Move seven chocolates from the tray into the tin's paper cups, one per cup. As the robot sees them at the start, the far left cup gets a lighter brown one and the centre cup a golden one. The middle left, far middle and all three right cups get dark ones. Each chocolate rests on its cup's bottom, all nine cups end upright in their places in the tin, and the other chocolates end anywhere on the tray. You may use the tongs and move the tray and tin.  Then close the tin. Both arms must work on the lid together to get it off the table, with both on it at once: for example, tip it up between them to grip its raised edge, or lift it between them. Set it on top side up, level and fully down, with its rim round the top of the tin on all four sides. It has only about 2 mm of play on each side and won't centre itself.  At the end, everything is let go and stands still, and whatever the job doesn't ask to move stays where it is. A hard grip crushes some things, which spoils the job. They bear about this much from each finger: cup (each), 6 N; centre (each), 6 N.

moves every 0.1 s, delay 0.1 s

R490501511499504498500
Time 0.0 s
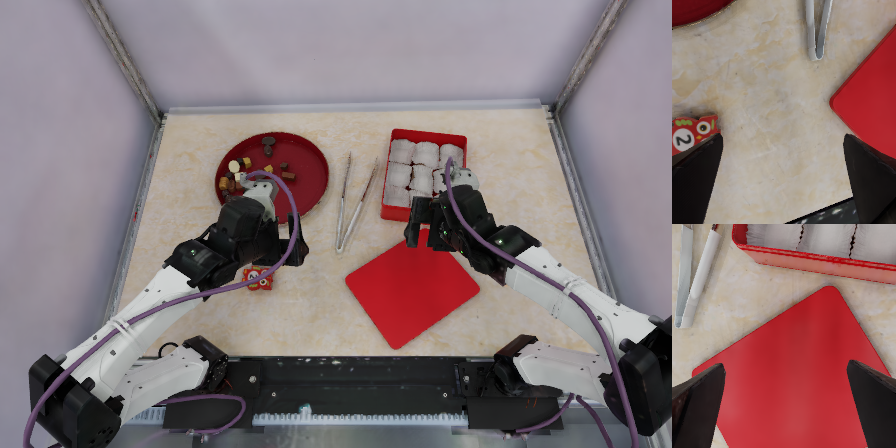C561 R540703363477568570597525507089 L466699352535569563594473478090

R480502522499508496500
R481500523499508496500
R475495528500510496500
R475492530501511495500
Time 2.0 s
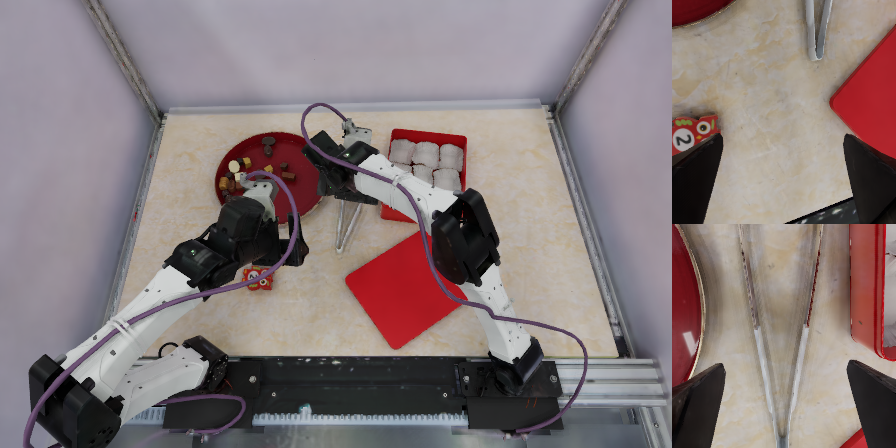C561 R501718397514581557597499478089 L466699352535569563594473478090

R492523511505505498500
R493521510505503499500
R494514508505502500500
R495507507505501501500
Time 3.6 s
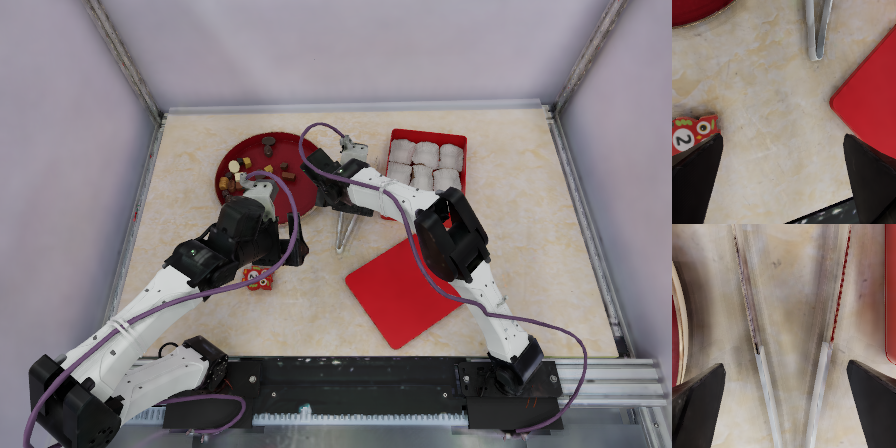C561 R499733398515580558597500476089 L466699352535569563594473478090

hold
R501501501500500499460
R501501501500500499460
R501501501500500499460
R501501501500500499474
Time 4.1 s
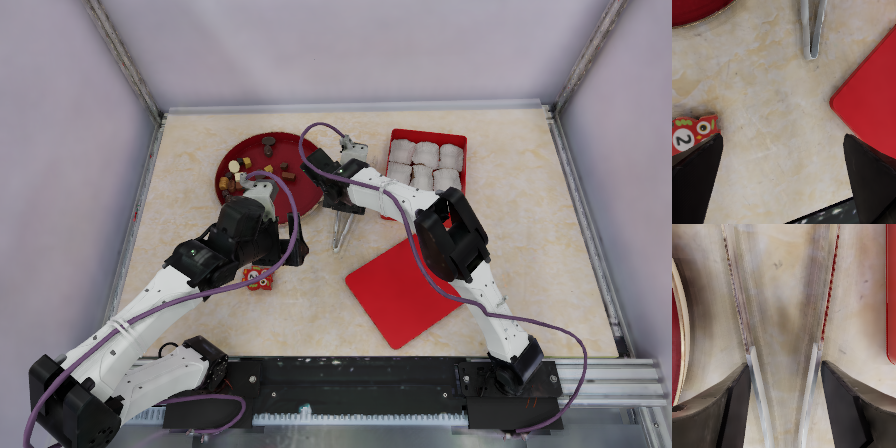C561 R499733398515580558597500476049 L466699352535569563594473478090

R501501501500500499479
R501500501500500499489
hold
hold
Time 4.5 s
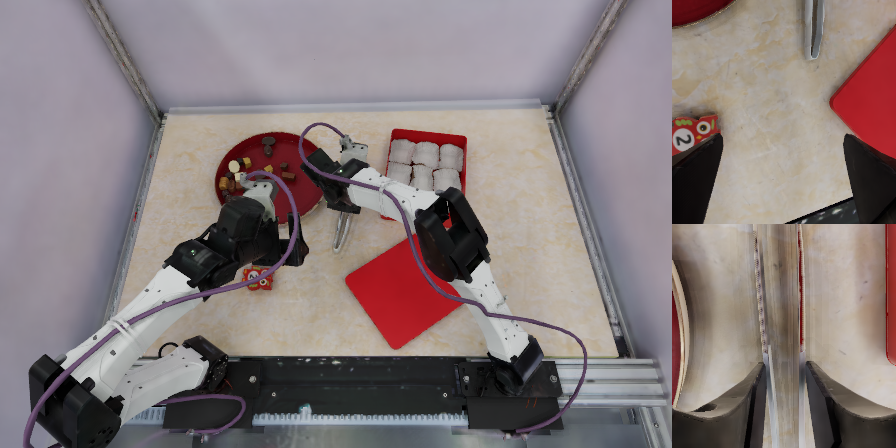C561 R499733399515580558597500476028 L466699352535569563594473478090

hold
R502489498
R503477497
R503463496
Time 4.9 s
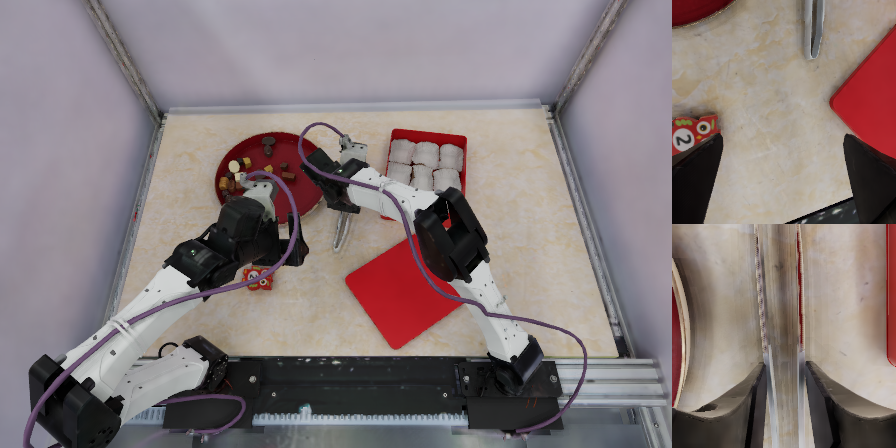C561 R499733399515580558597499476028 L466699352535569563594473478090

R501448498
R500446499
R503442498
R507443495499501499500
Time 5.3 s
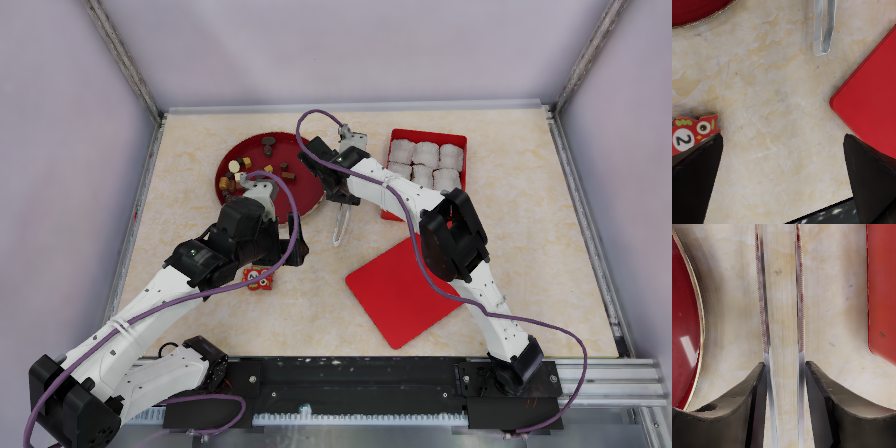C561 R499723399515580558597499476028 L466699352535569563594473478090

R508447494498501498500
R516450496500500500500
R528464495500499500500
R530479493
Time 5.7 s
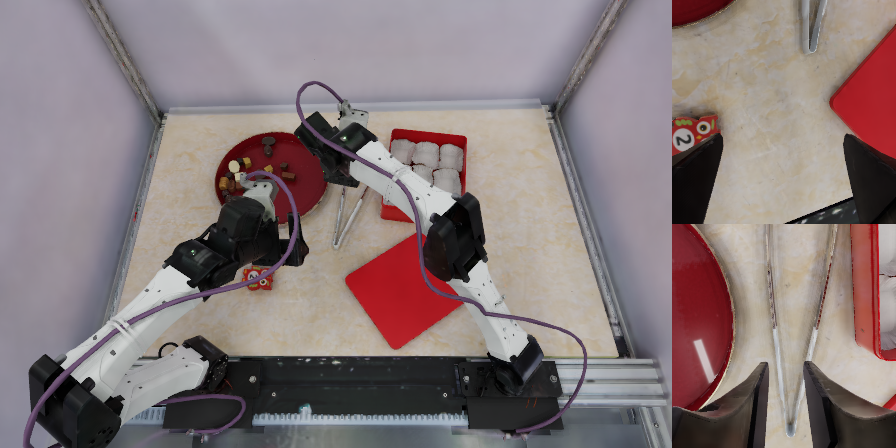C561 R499708400514579559597501476026 L466699352535569563594473478090

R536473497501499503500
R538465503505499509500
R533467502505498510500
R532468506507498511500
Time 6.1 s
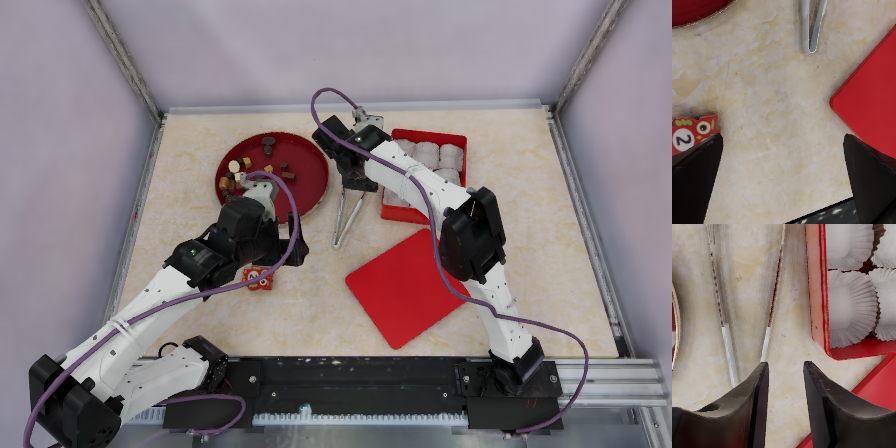C561 R511710397518582555597494477026 L466699352535569563594473478090

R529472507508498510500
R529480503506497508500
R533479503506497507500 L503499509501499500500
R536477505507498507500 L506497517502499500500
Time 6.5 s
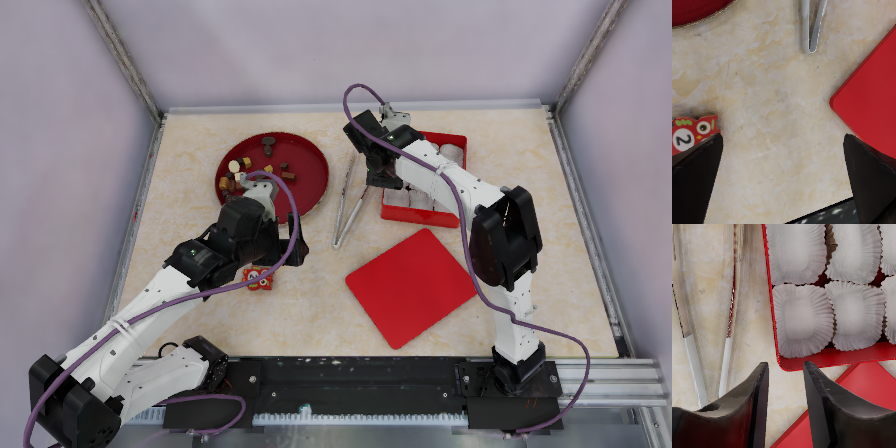C561 R523708398516581556597496477026 L466699352535569563594473478090

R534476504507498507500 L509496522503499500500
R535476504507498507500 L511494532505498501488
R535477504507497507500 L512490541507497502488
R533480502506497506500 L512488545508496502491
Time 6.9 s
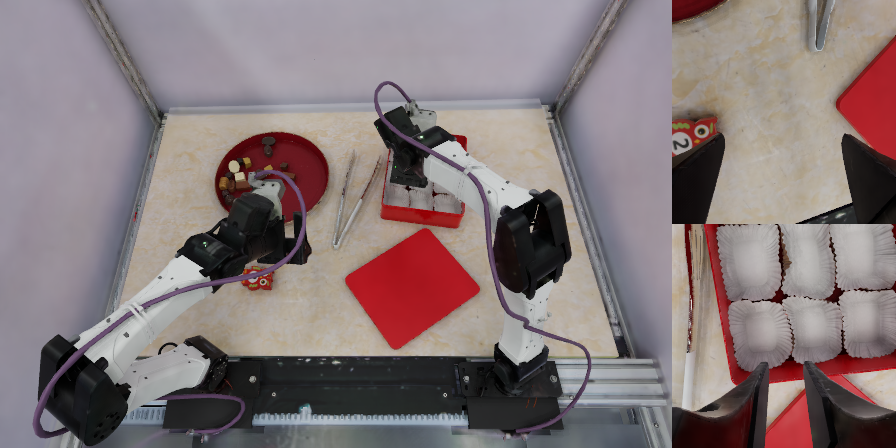C561 R536707399516581556597497476026 L468703354532573560595475479083

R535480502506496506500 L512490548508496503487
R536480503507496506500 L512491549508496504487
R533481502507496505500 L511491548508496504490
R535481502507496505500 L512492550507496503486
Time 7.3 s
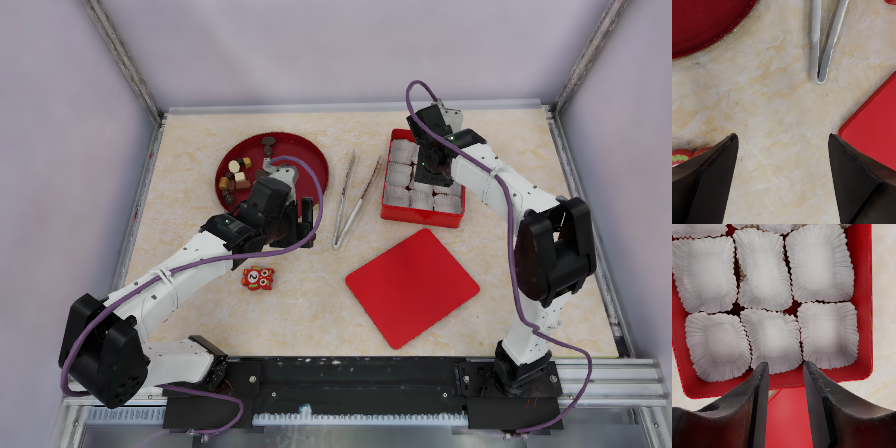C561 R549707399516581556597498476026 L472706364527575560596480481067

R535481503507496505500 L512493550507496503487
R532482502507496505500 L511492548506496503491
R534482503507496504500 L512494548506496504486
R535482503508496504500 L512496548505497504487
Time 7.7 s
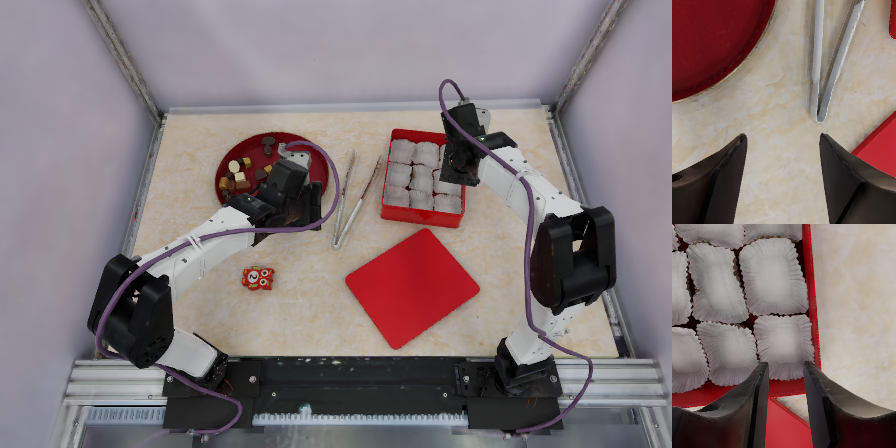C561 R563707399516581556597498475026 L476709375523576561597484483053

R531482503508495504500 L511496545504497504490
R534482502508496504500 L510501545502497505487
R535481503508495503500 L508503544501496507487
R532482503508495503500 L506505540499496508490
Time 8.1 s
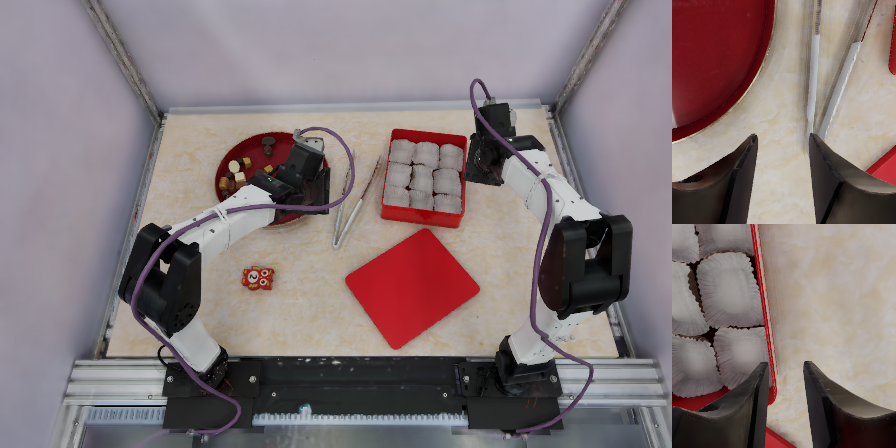C561 R575706399516581557597499475026 L481711387519577560598488484034

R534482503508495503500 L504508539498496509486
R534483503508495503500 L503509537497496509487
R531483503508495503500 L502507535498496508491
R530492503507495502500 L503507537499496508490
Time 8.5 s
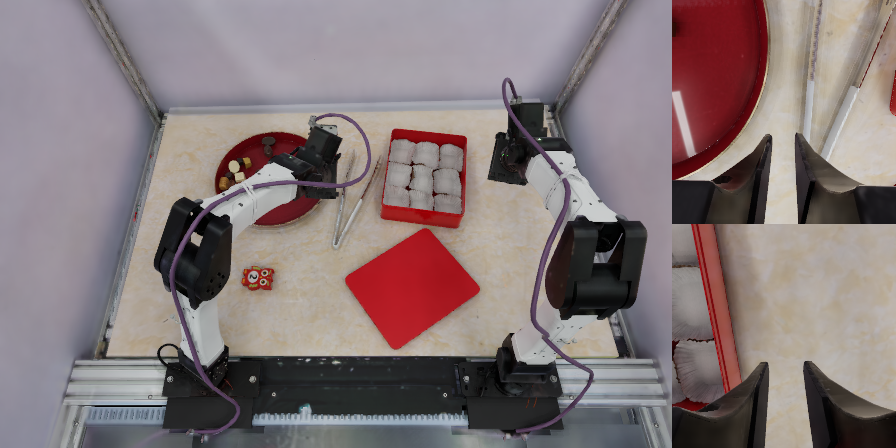C561 R589706399516581557597499475026 L486715398513580558599494486017

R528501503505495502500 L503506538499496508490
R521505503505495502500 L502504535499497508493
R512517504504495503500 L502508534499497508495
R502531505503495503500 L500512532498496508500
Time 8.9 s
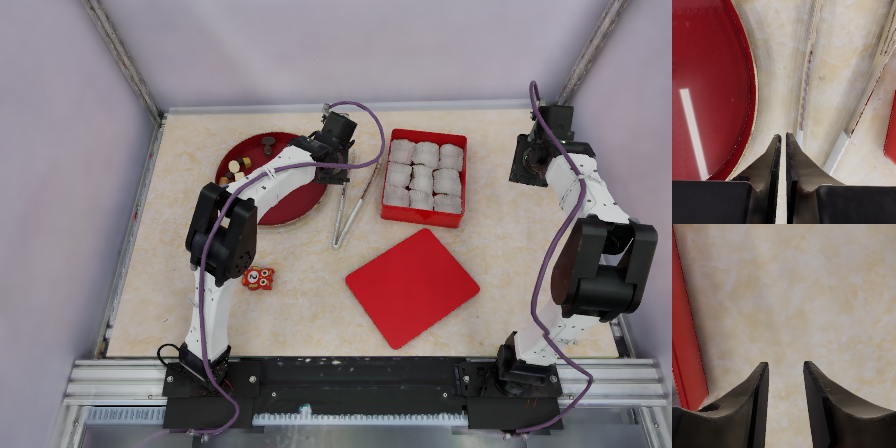C561 R599708398516581557597499475026 L490719409508582557599498488002

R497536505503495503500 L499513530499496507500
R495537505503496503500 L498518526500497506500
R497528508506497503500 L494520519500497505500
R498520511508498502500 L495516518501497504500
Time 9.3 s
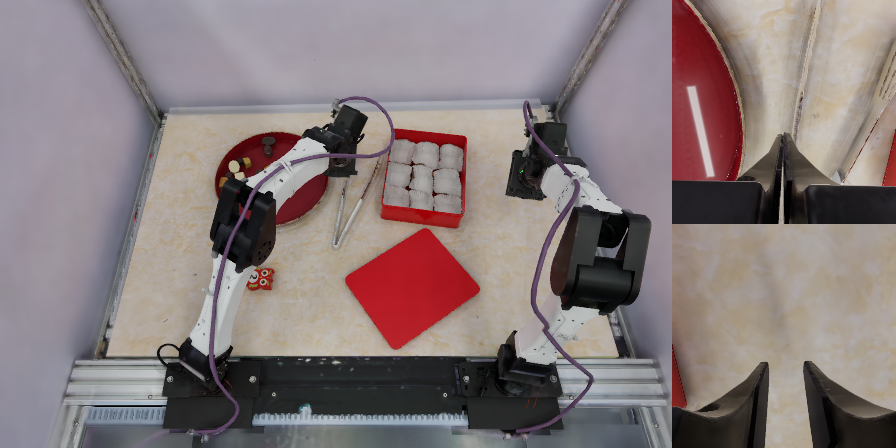C561 R600721397513583553597499477026 L494725416504583556599502489000

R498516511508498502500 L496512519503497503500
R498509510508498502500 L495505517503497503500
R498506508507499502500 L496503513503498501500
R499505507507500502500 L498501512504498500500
